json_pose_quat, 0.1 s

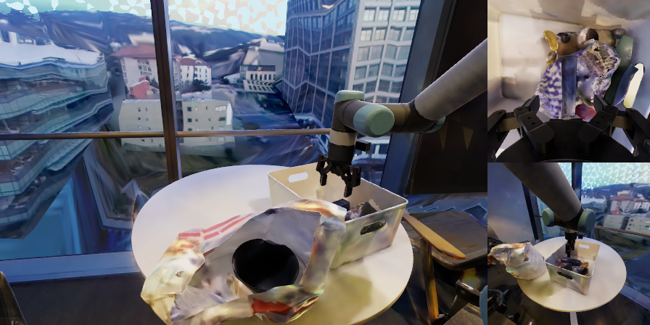R 569 -83 179, 0 0 -100, -100 -9 0, 85. Camera 59 521 543, 82 -44 -36, -47 -89 2
{"arm": {"position": [0.569, -0.083, 0.179], "rotation": [0.001, -0.738, 0.674, -0.001], "gripper": 0.085}}

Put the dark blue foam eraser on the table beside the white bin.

{"arm": {"position": [0.569, -0.096, 0.161], "rotation": [-0.003, -0.735, 0.678, 0.002], "gripper": 0.045}}
